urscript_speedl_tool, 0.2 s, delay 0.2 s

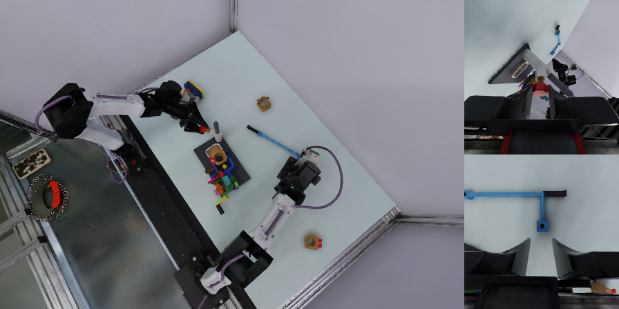R 236 893 156, 29 79 54, 86 3 -50, 50. L -121 847 341, 81 55 -18, 58 -73 37, 32. Camera 955, 0 97 26, 100 0 0

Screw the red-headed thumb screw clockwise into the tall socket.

speedl(in_tool([0.000, 0.000, 0.000, 0.00, 0.00, 0.00]), a=5) # right
rq_move(101) # right
speedl(in_tool([0.001, 0.006, 0.004, 0.00, 0.01, 1.40]), a=5) # left
rq_move(255) # left
